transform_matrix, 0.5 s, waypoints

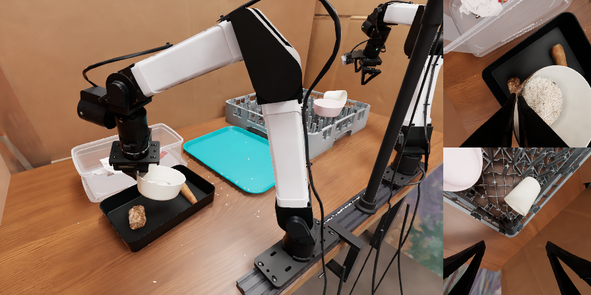R 325 -501 240, 23 -20 -95, 71 -64 30, 93. L 319 474 132, 30 0 -95, -39 -91 -13, 6. Camera -173 564 475, 72 -49 -50, -57 -82 -1
right matrix: 0.666 0.710 0.230 0.325 0.746 -0.636 -0.196 -0.501 0.007 0.302 -0.953 0.240; gripper: 0.093
left matrix: 0.869 -0.395 0.297 0.319 -0.415 -0.910 0.004 0.474 0.269 -0.126 -0.955 0.132; gripper: 0.006

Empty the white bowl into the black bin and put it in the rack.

right matrix: 0.673 0.694 0.257 0.321 0.739 -0.644 -0.198 -0.497 0.028 0.323 -0.946 0.249
left matrix: 0.787 -0.542 0.294 0.335 -0.549 -0.833 -0.065 0.543 0.280 -0.110 -0.954 0.116; gripper: 0.000
